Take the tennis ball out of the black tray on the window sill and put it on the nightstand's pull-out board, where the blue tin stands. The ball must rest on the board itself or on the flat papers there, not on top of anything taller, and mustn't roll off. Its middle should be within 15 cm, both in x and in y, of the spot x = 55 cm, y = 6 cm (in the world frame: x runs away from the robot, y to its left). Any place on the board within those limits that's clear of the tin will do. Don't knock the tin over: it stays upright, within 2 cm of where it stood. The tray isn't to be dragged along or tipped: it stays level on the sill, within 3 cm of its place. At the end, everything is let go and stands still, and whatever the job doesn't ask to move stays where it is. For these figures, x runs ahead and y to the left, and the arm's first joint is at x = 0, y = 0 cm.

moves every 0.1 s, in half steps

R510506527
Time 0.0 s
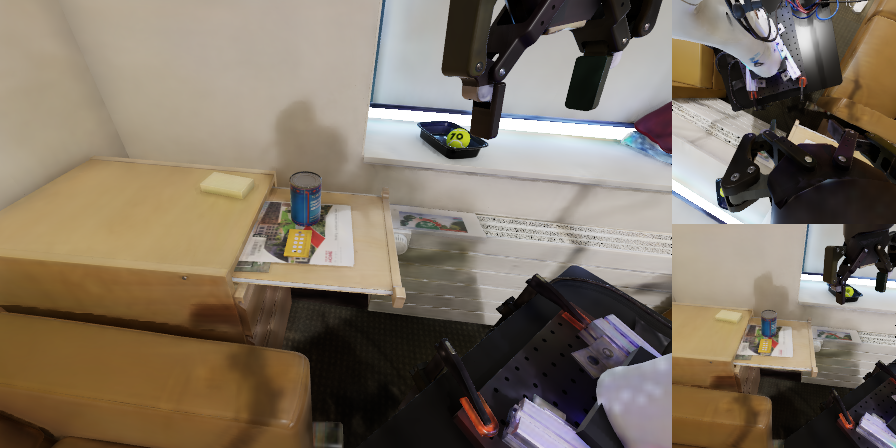C540 R541520304523597488407518469086e613428234

R521514554500504500500
R530518579
R537522596501508502500
R539524602502510503500
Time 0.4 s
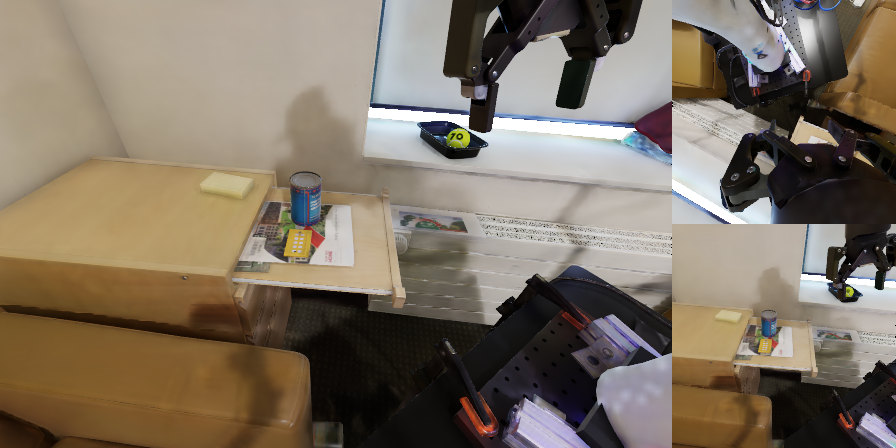C540 R545522313522597487406518472086e610426236

R538524601504510502500
R538524601504512502500
R535522600504514502500
R535520600504516502500
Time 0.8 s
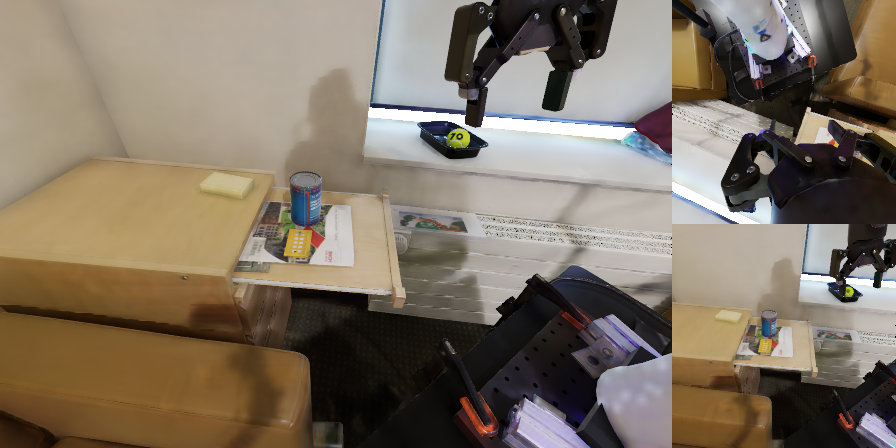C540 R551526326519597488403517480086e605423241

R535518603504518502500
R534516606506518501500
R534516606506518501500
R534518606506518501500
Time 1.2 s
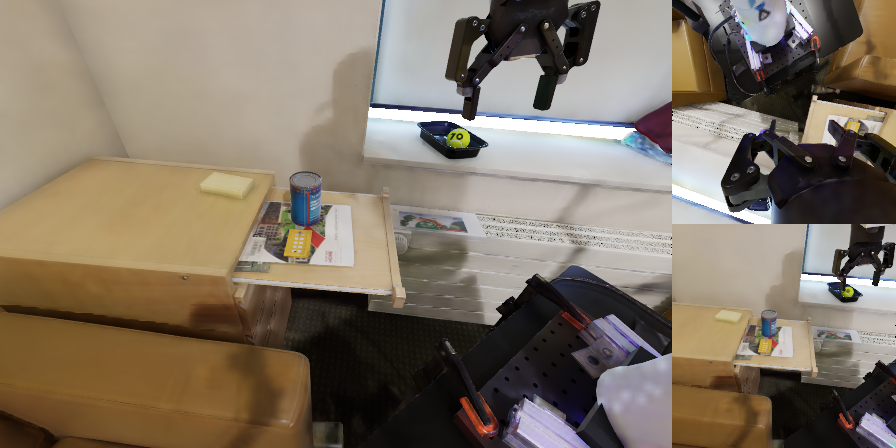C540 R556529339516598488402515490086e600420248

R534518606506518501500
R534518606506520501500
R535518608506520501500
R535520608506522501500
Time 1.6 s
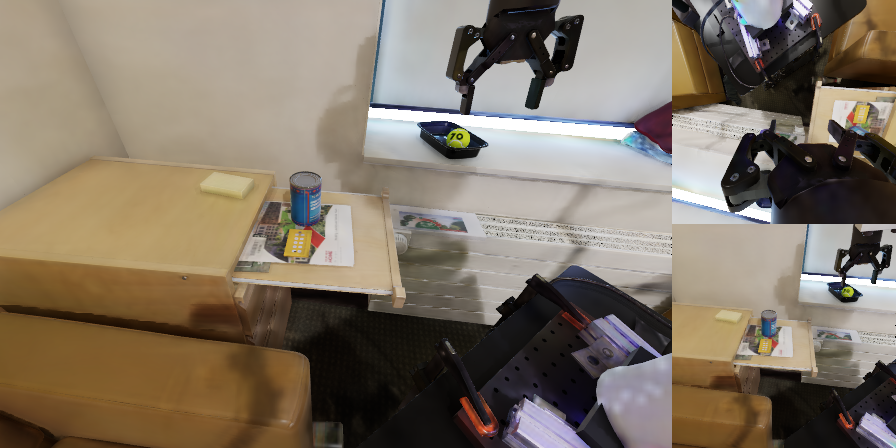C540 R561532352513598489401513500086e596418258

R535520608504522499500
R535520608504522499500
R536520609504522499500
R536520609504522499500
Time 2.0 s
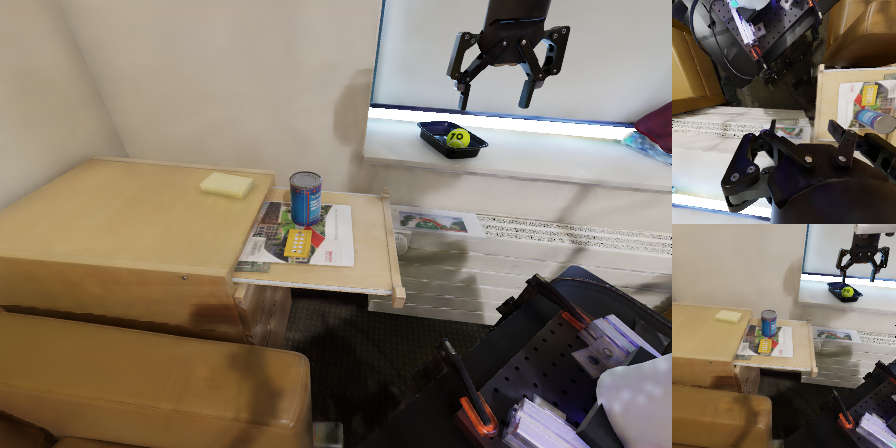C540 R566535365511599489401512510086e593418269

R539522610506524498500
R539522610507524500500
R538522608507524500500
R538522608507524500500
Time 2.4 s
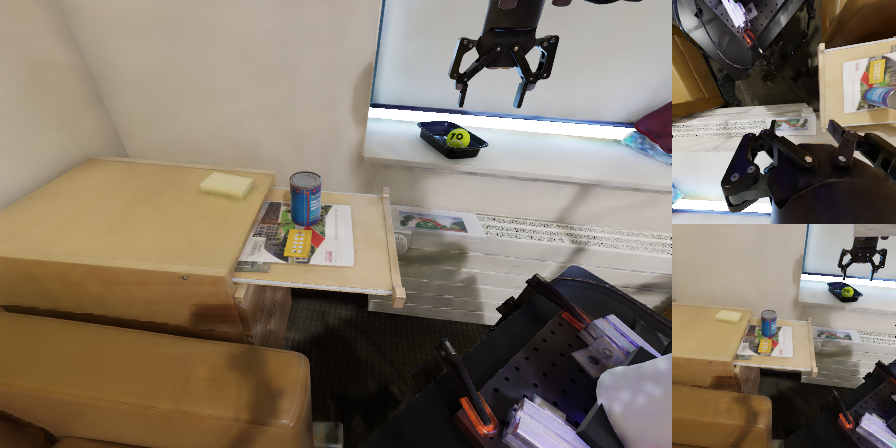C540 R571538378508599491403510521086e591418280

R538522611504524499500
R536520609504524499500
R536522609506524501500
R535522610506524501500
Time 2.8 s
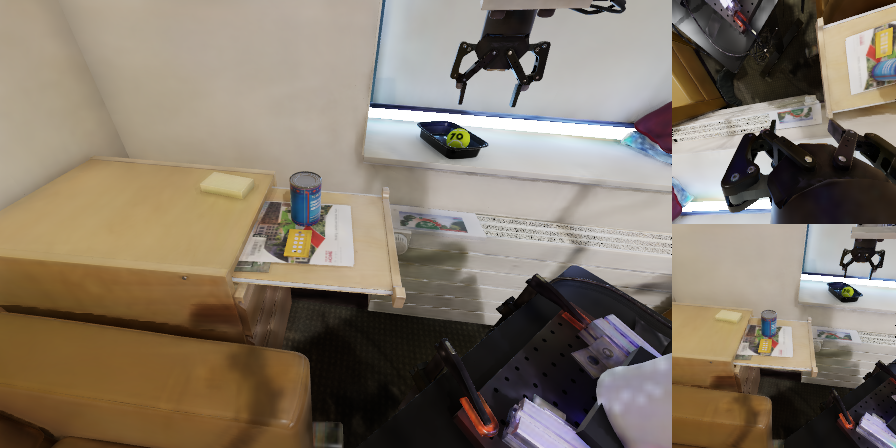C540 R577541391507599492405510531086e590421291

R534524609507524503500
R532522610505524504500
R532524610505524504500
R531522608505526504500
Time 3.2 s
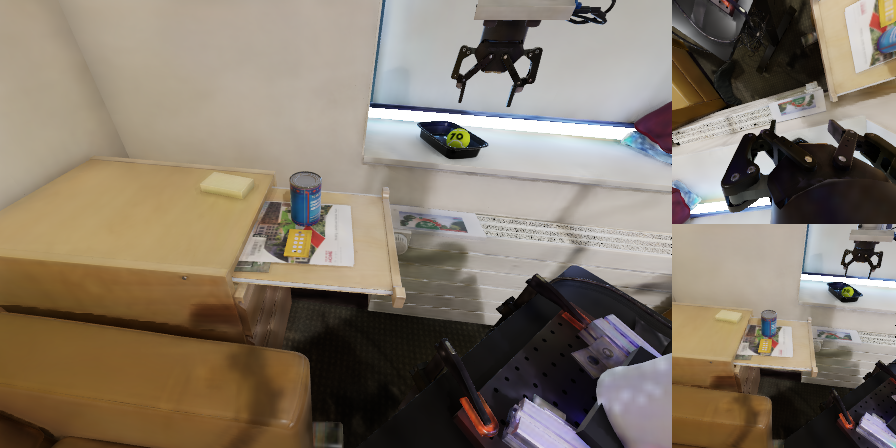C540 R583544405506600493409508540086e590425302

R530524611506526505500
R530524611506526505500
R532524610506524505500
R532526610506524505500
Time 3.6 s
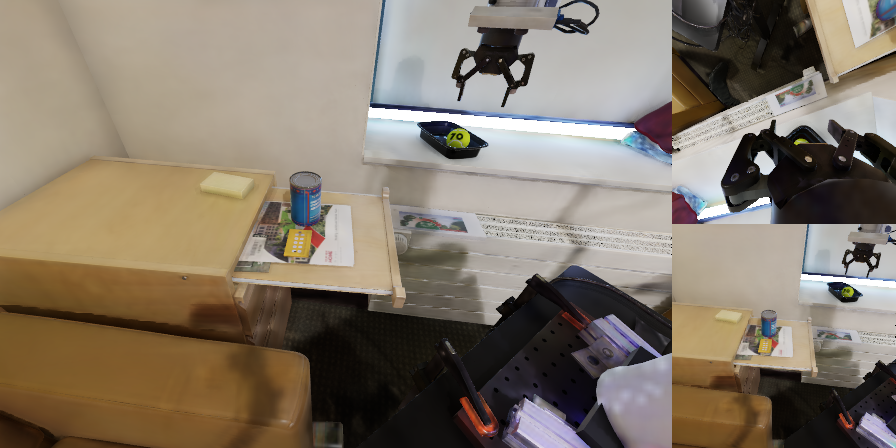C540 R588548418504600495413506549086e590431312

R532526610506526505500
R532526610505526504500
R532528610505524504500
R531530608505522504500
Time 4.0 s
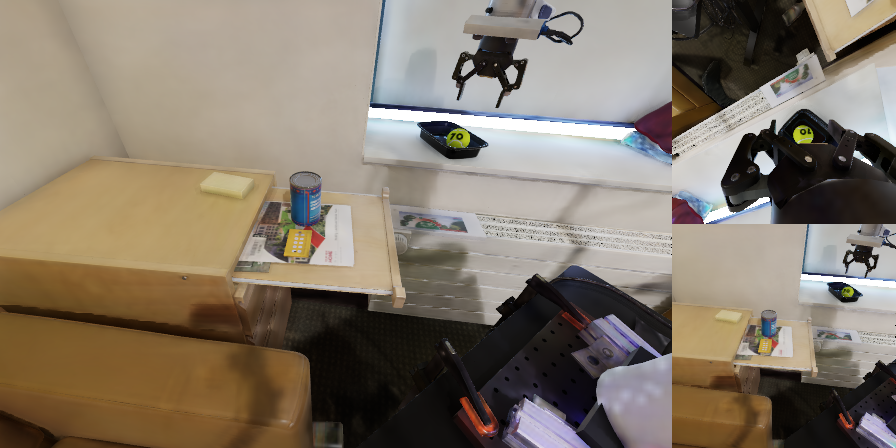C540 R593552432502600498419503558086e590438322

R531530606502520503500
R532534603501516504500
R532536600500514503500
R530534594500512503500
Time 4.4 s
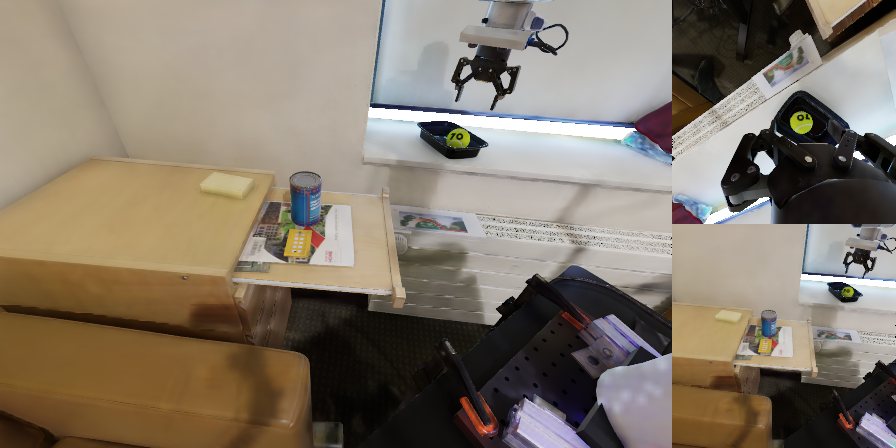C540 R598557445501600500423501563086e591448332

R521526574498510504500
R516528560497508502500
R511526549497506502500
R509526543
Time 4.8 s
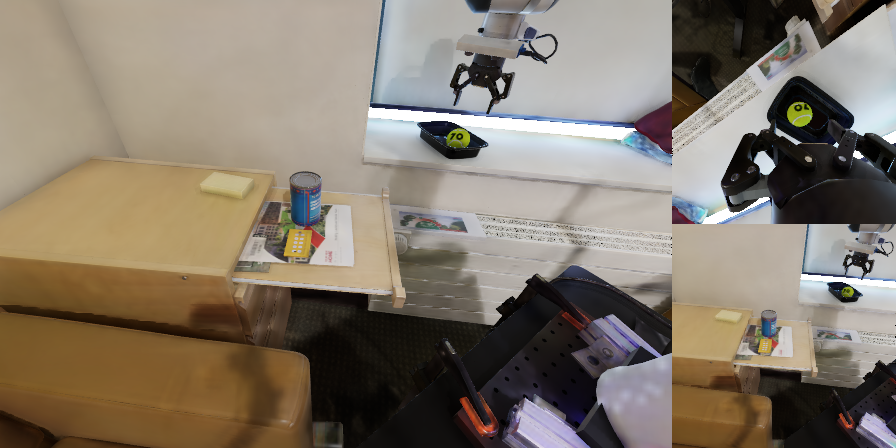C540 R600562452501600500424501565086e593457338

R507524537
R507520530
R506514525
R505510521
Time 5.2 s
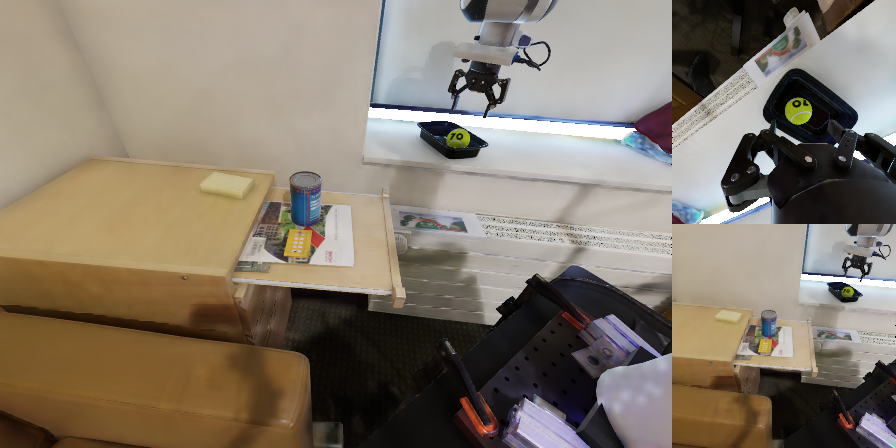C540 R601566456502600500424501565086e593462341

R505508521
R504508519
R503508518
R502504513
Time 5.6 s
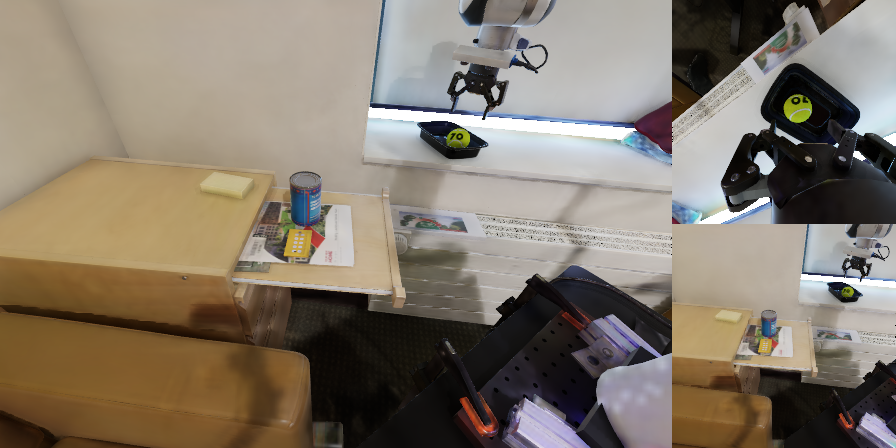C540 R602567458502600500424501565086e594465343

R500502510
R499498506
R498496504
R500494503
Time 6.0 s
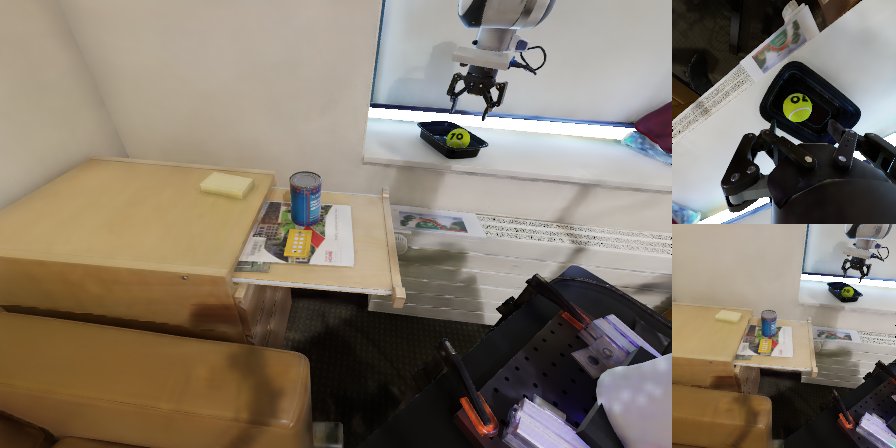C540 R602568459502600500424501565086e594467343

R498494501
R500494503
hold
hold
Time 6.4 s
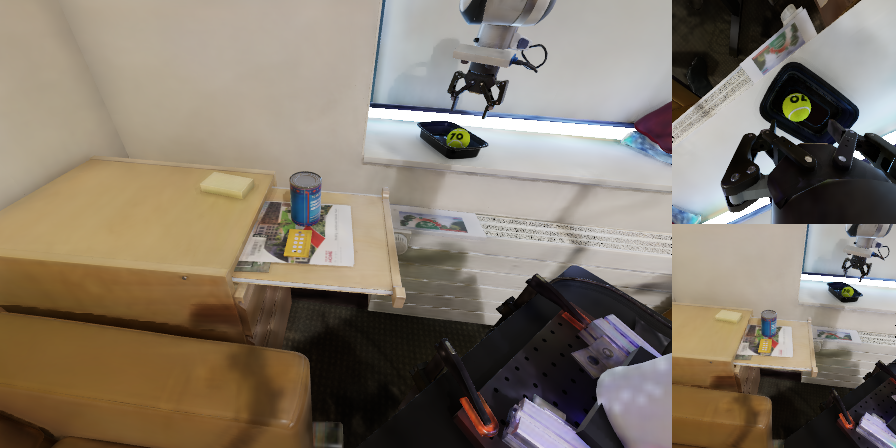C540 R602567459500600499425501566086e594467344

hold
hold
hold
hold
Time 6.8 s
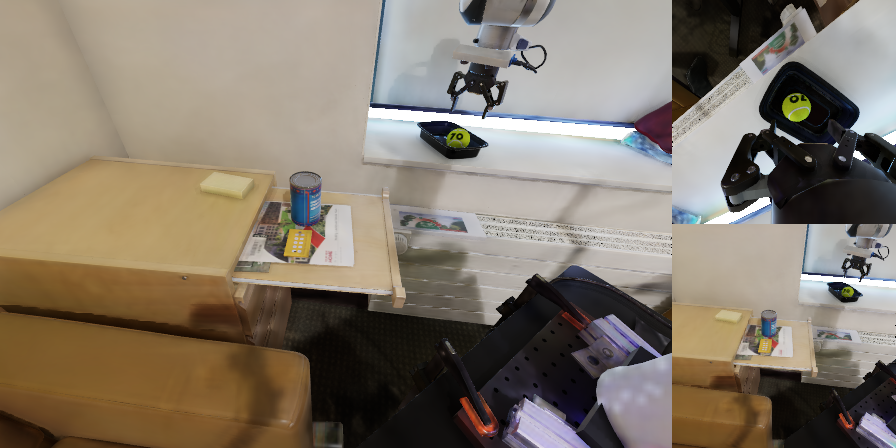C540 R602567459500600499425501566086e594468344

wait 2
R498524494
R496548488
R497570485
R496580488
R497564495
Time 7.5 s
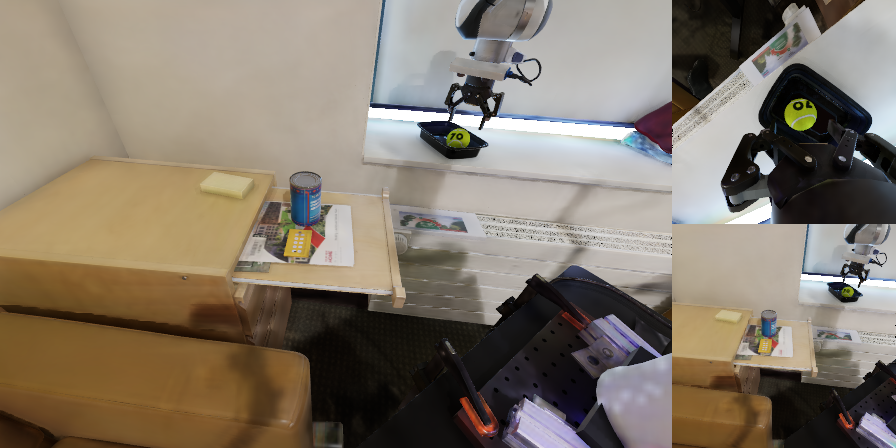C540 R602576457500600497425502566086e594470345

R497554500507500500500
R497542502507500500500
R498538501506500501500
R498534501
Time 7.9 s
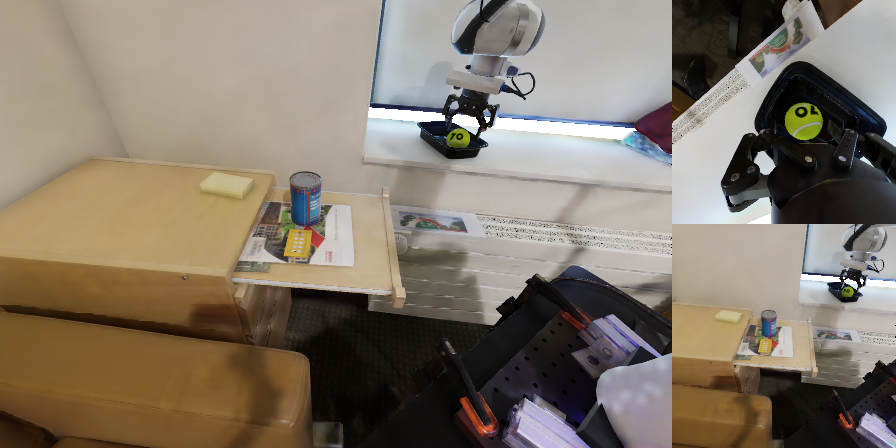C540 R602582456500600497425502566086e594473346

R497528502
R498524504507500500500
R499522506507500500500
R499522506506500501500
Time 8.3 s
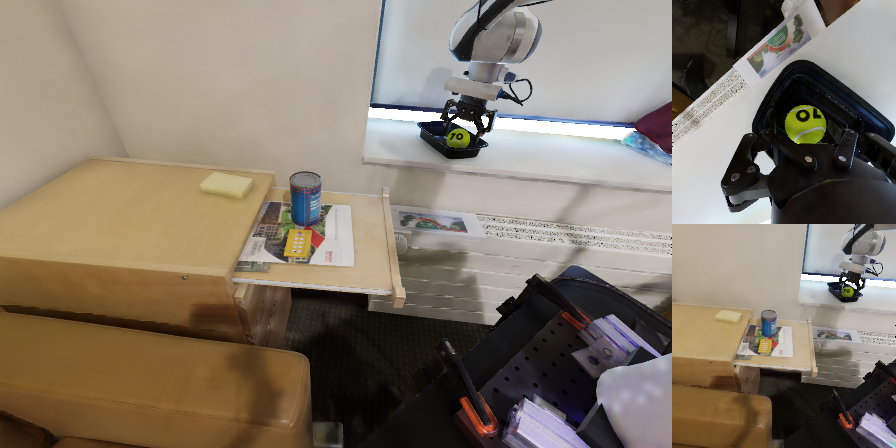C540 R602586456500600498425502567086e594475346

R500524503
R498522504
R499516506507500500500
R500510507507500500500
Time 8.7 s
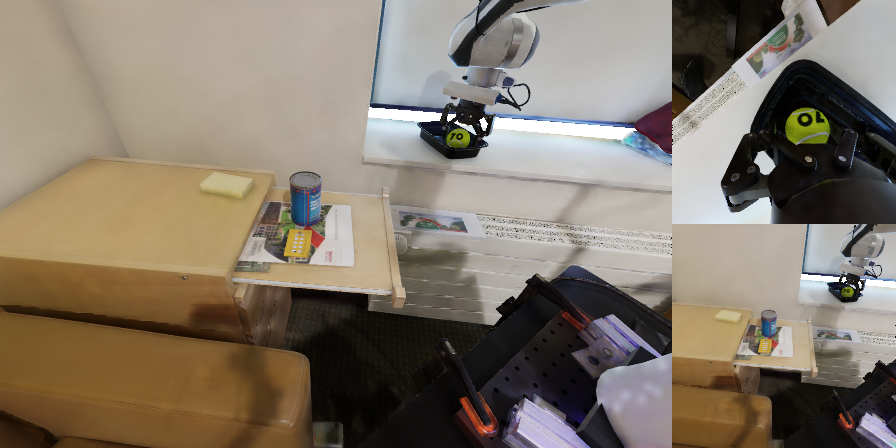C540 R602588456500600498426502567086e594476347

R500506507
R499504506
R499504506
R498504501
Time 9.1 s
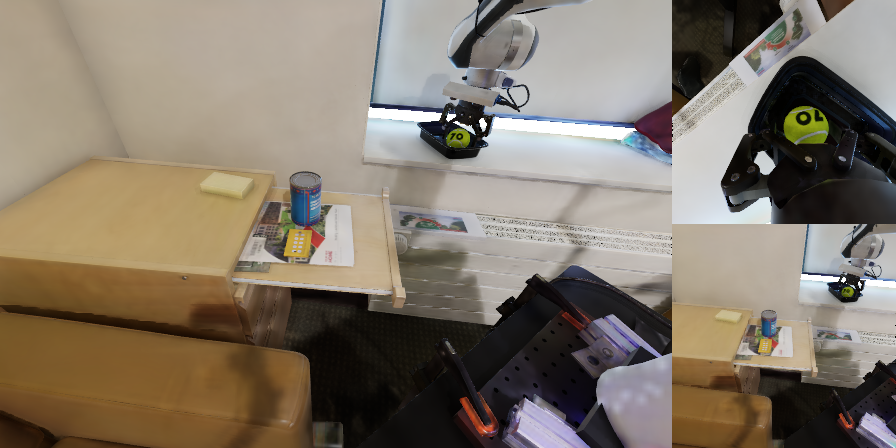C540 R602589457500600500426500567086e594476347

hold
hold
R499496496
R500494497
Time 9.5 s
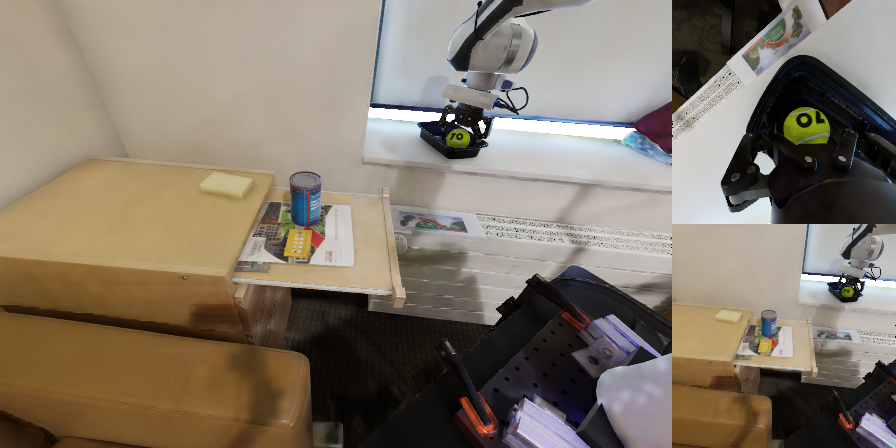C540 R602590457500600501426500567086e594476347

R500492497
R500492497
R499494496
R499496496
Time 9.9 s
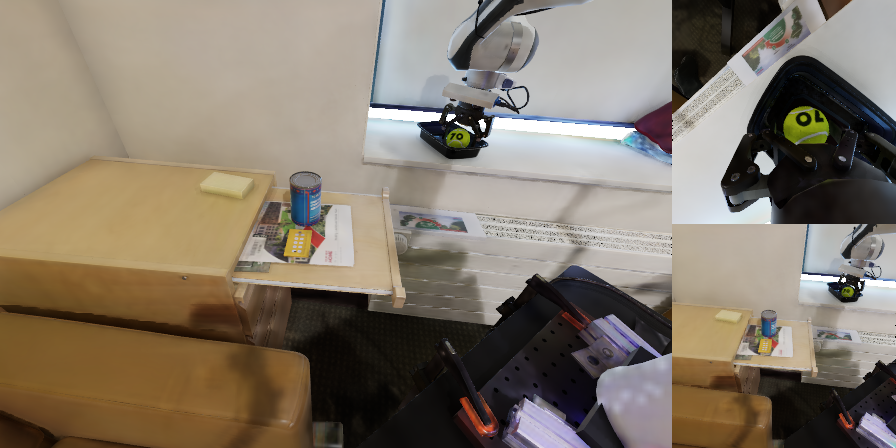C540 R602589457500600501426500567086e594475347

hold
hold
hold
hold
hold
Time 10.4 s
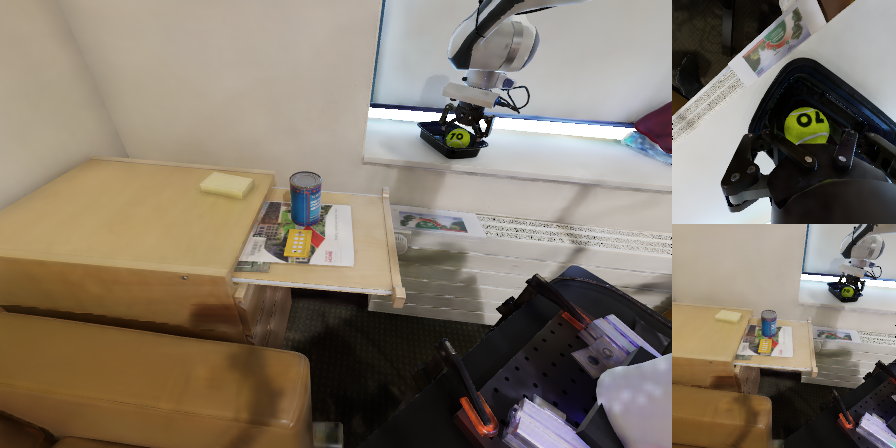C540 R602589457500600500426500567086e594475346

R501500502500498500460
R501500502500498500460
R501500502500498500460
R501500502500498500460
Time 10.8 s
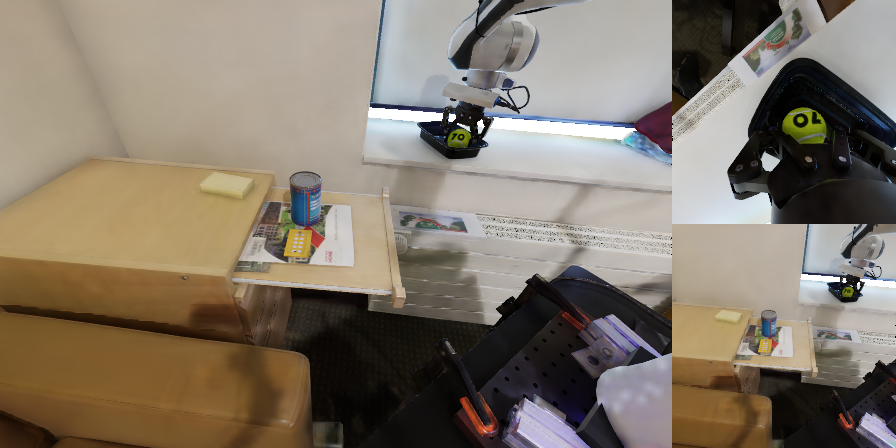C540 R602589457500600500426500567064e594475346

R501500502500498500460
R500502500499498498460
R500502500497498500460
R500502500497498500460
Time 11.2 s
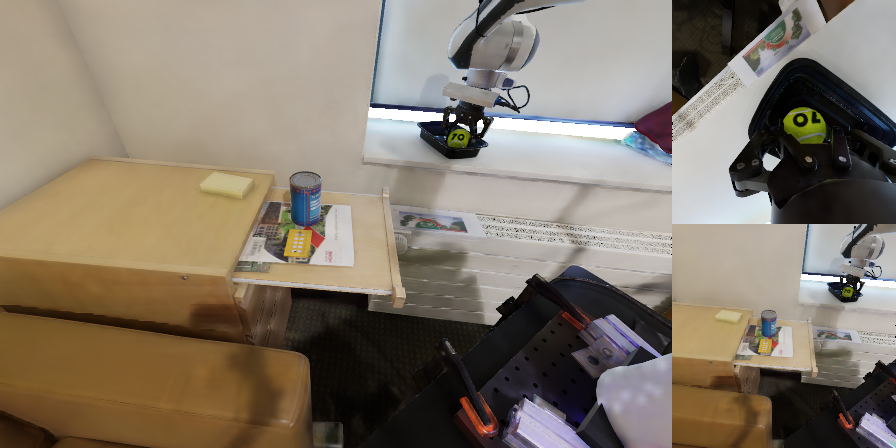C540 R602588457500600501426500567061e594475346

R500502500497498500460
hold
hold
hold
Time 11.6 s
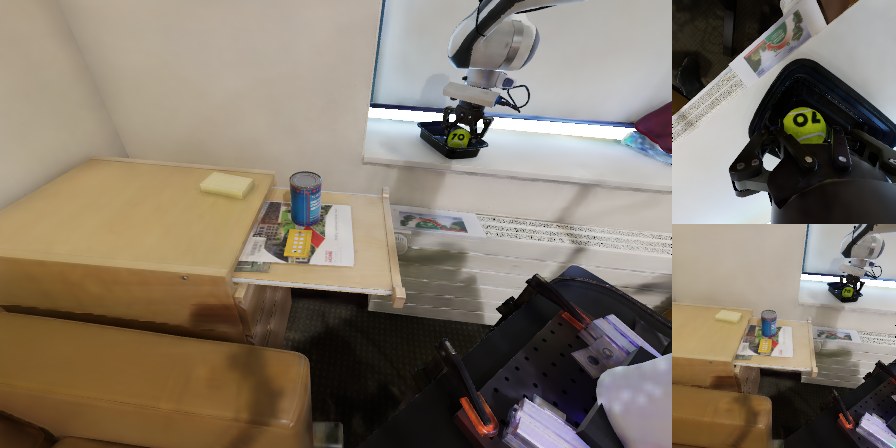C540 R601588456500600499425500566061e594475346

R502504503
R503504505
R503504505
R503504505
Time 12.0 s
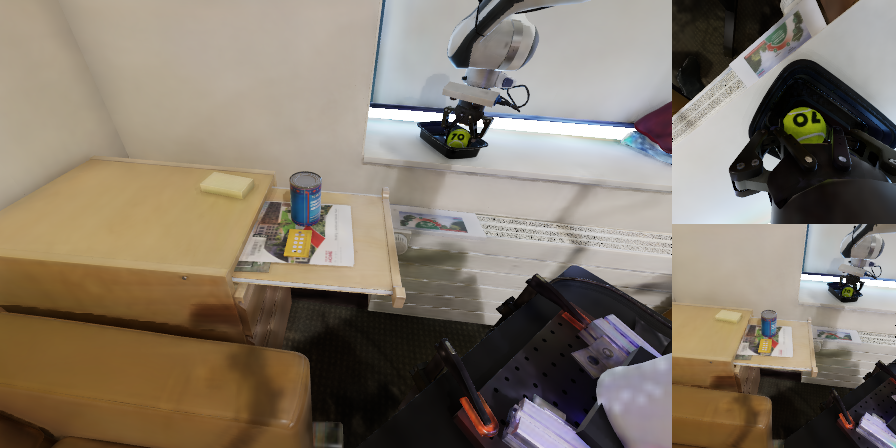C540 R601588457500600499425500566061e594475347

R504502502
R504502502
hold
hold
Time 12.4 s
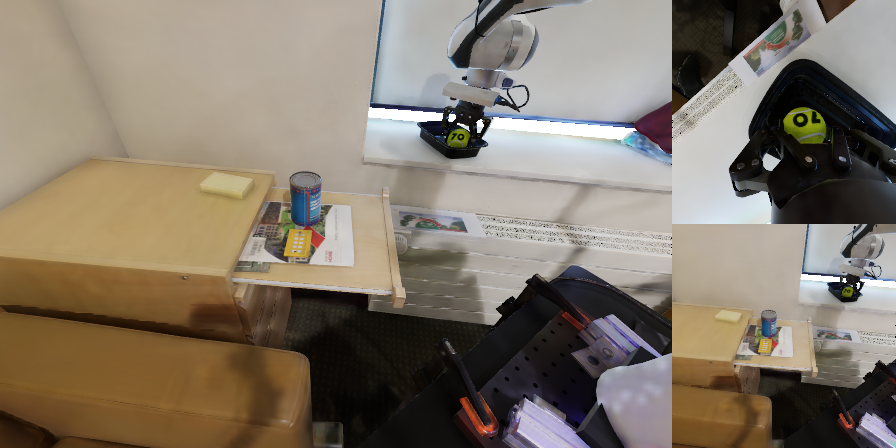C540 R602589457500600499425500566061e594476347

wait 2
R502482499
R502462499
R500432497
R499406496
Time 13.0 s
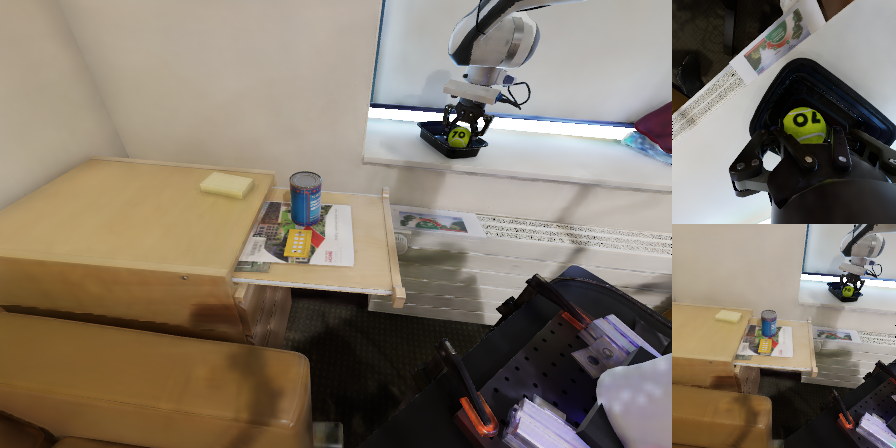C540 R602586458500600500425500566061e594474346

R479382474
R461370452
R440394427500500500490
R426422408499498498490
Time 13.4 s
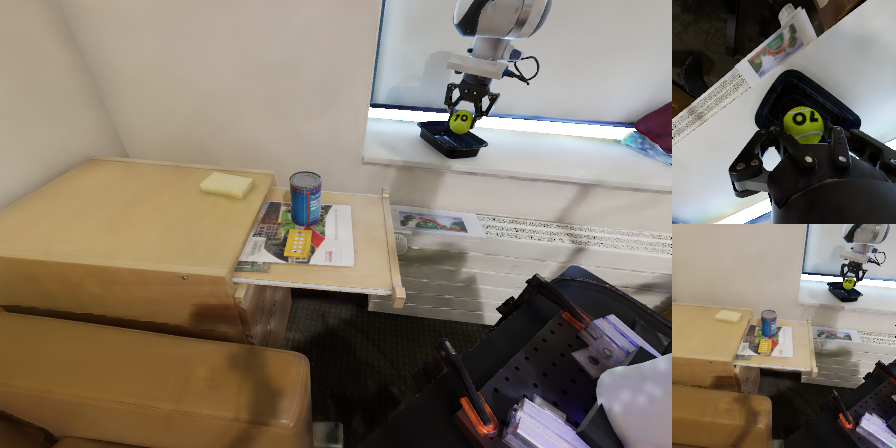C540 R598571456499600500424499565059e592465342

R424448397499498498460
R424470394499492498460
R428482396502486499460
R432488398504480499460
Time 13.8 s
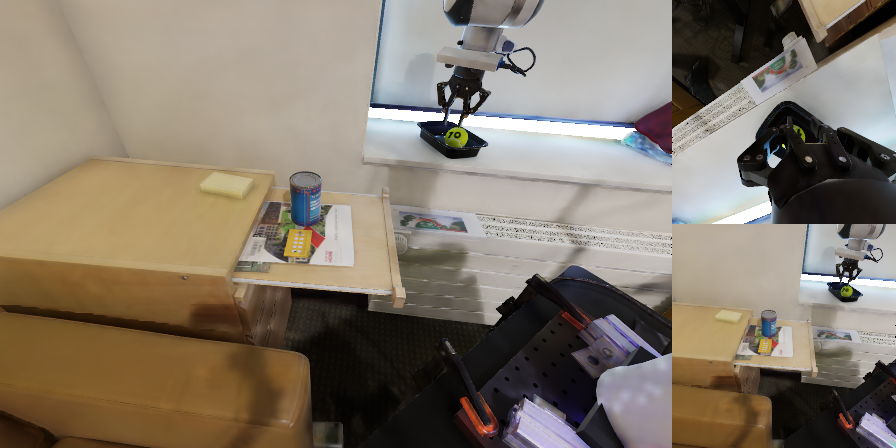C540 R586568445500600498420501559033e588455337

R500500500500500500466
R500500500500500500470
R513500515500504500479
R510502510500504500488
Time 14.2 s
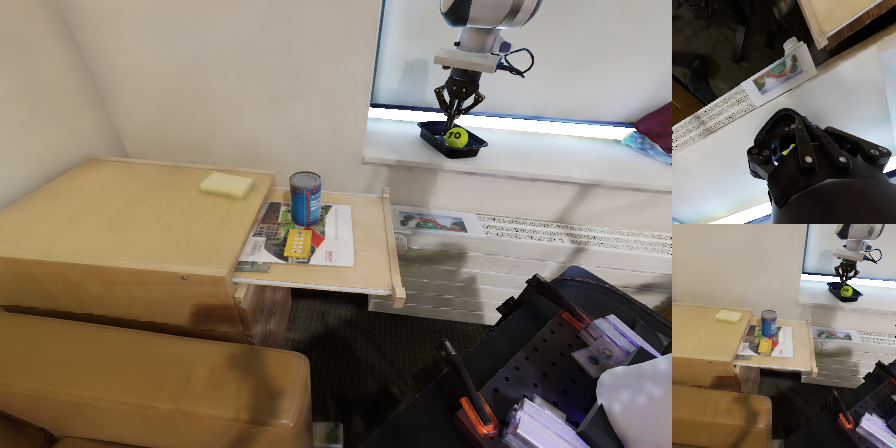C540 R585568443500600498418501558002e588452335

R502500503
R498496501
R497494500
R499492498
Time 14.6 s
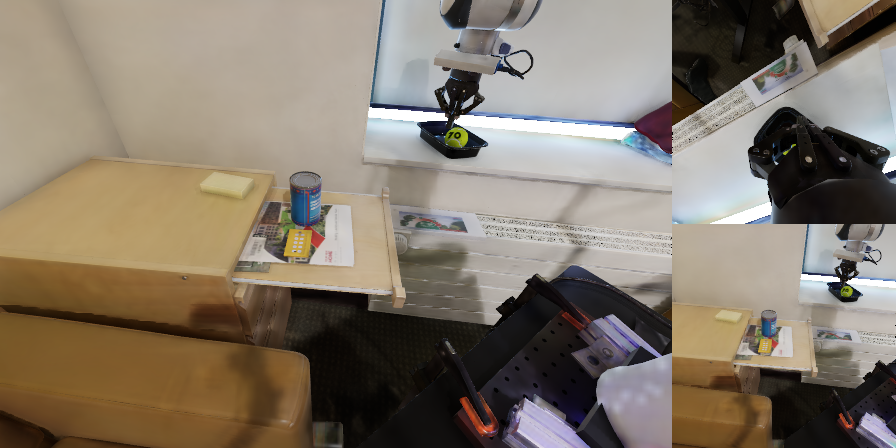C540 R585569444500600498419501558000e588453336

R499494498
R498494497
R499496496
R499496496
R518494514500504500540
R536492533500508500540
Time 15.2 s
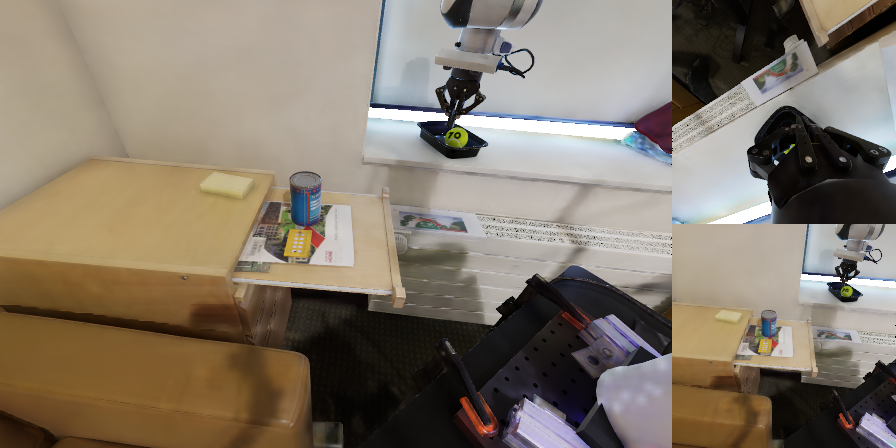C540 R586568445501600498419502558007e588454336

R551492550501512502540
R555500559501514502540
R542508551502512503540
R535512549502510503540
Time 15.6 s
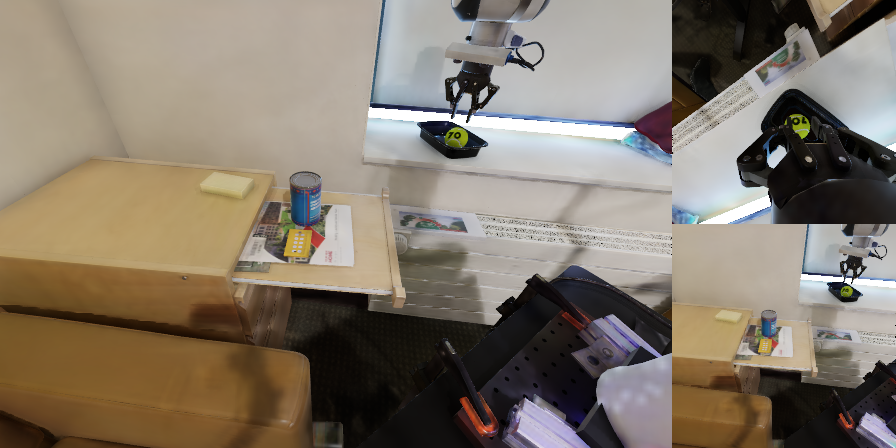C540 R594565450501600499422502562041e590457338

R525514546502508503540
R522510541501508502540
R520510538501508502533
R517508534501506504524
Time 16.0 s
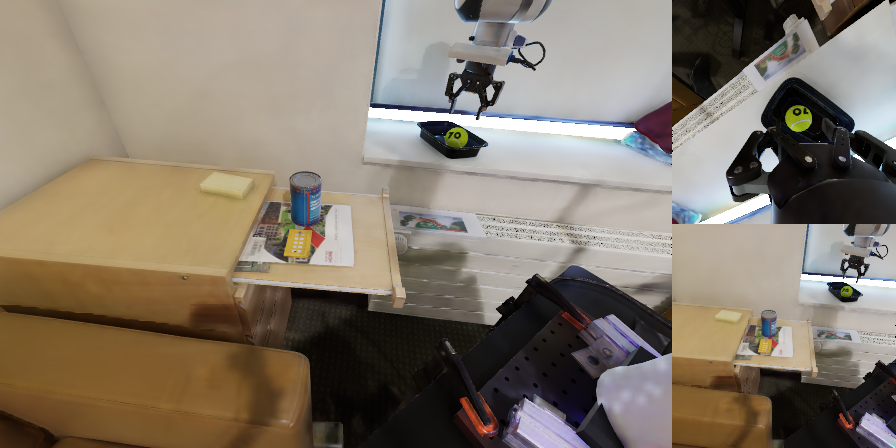C540 R598566454502600499423502564075e592461341

R515510531501506504516
R515510528501506504507
R514510527502506503500
R513510525502506503500
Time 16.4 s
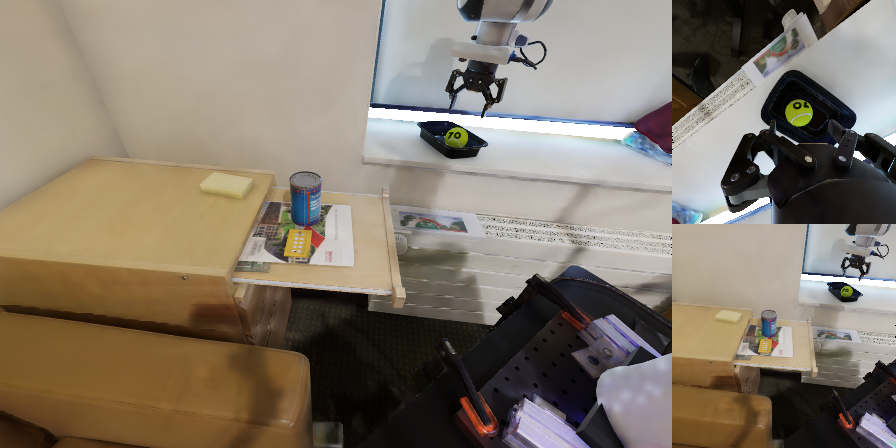C540 R600566457501600499424502566086e593465342

R511508522
R507508517
R504508512
R501510509
